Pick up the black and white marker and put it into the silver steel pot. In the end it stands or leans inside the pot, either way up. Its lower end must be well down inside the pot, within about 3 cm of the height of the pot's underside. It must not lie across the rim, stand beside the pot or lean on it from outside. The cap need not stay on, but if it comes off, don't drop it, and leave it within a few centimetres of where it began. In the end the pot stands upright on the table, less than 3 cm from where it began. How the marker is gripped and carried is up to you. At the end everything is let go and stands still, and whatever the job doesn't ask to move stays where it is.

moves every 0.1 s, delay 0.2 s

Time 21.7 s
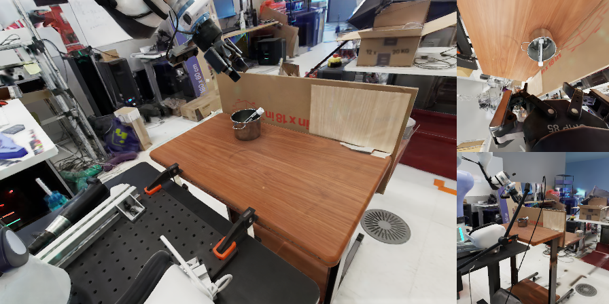C533 R504550408559578480532500595087e418437331

hold
hold
hold
hold
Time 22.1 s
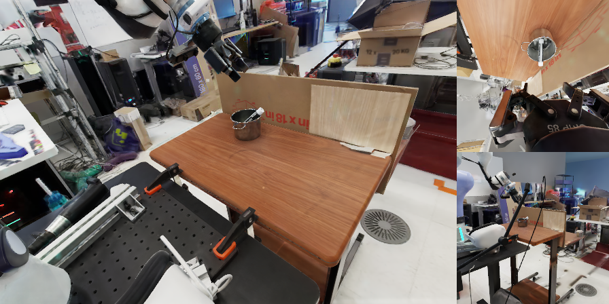C533 R504550408559578480532500595087e418437331

done
